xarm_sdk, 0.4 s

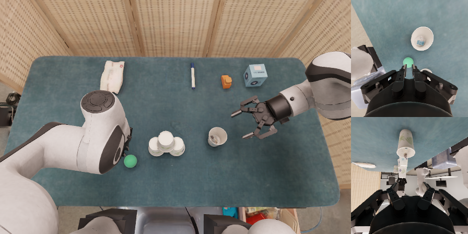R 393 -215 209, -38 84 -38, -91 -41 0, 72. L 302 181 128, -13 4 -99, 94 -31 -14, 16. Camera 171 -1 835, 36 0 -93, 6 -100 2
right.set_servo_cartesian([393.1, -215.2, 208.6, -179.8, 67.7, -65.4])
right.set_gripper_position(720)
left.set_servo_cartesian([301.7, 180.7, 128.3, -172.1, 0.2, 71.7])
left.set_gripper_position(165)

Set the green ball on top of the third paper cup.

right.set_servo_cartesian([391.9, -213.6, 209.6, -180.1, 67.8, -65.8])
right.set_gripper_position(722)
left.set_servo_cartesian([292.9, 170.8, 128.3, -170.9, -0.3, 74.1])
left.set_gripper_position(166)
